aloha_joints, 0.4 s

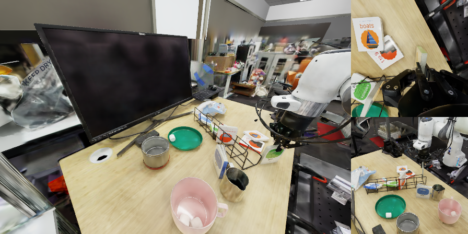R joints 6 -17 -16 -175 -10 160 -57, 299 -35 92, 1 0 -100, -82 58 -1, 13. Camera 356 515 444, 58 -63 -51, -73 -68 1
[0.096, -0.299, -0.273, -3.048, -0.178, 2.789, -1.002, 0.15]

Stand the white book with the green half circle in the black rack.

[0.084, -0.613, -0.235, -2.985, -0.177, 2.399, -0.964, 0.00]
